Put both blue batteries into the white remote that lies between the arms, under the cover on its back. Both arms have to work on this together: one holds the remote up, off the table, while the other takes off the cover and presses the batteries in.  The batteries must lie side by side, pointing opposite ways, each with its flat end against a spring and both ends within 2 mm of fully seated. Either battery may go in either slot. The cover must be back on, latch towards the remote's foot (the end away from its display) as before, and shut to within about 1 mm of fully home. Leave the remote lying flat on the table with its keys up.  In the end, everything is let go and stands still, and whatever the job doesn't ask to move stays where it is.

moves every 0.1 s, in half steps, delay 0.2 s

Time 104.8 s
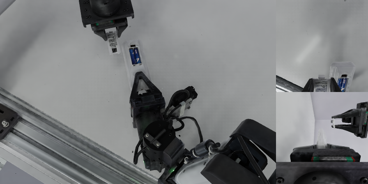C562 R502652341481502598500400502022 L489642363505600503598495520024

L529476496500500513490
L509492495500500509490
L499500494
L492508493
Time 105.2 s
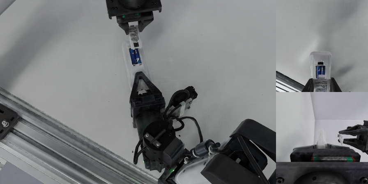C562 R502652341481502598500400502022 L499638362500600503598500518024

L491510496
L496508497
L502502499
L504500500504500495490
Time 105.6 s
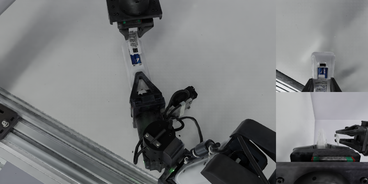C562 R502652341481502598500400502022 L498641361496600502598504518024

L504500498504500495490
L504498500503500494490
L503494501503498494490
L504486503503498494490
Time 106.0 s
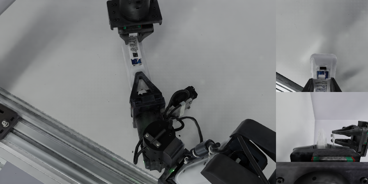C562 R502652341481502598500400502022 L498645360496600502598504517024

L504480503503498494490
L504478503503500494490
L502478504503500494490
L502478504504500495490
